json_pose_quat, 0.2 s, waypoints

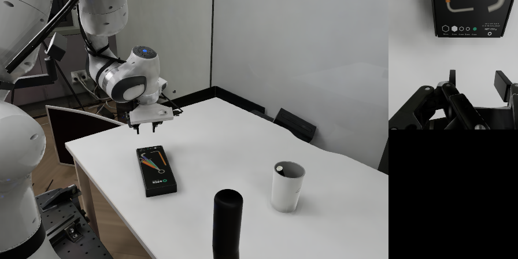R 506 366 92, 15 35 -93, -91 41 1, 49. Camera -14 -527 630, 57 68 -47, 77 -64 0
{"arm": {"position": [0.506, 0.366, 0.092], "rotation": [0.160, -0.534, 0.823, 0.107], "gripper": 0.049}}

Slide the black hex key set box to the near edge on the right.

{"arm": {"position": [0.521, 0.382, 0.051], "rotation": [0.157, -0.536, 0.823, 0.101], "gripper": 0.050}}
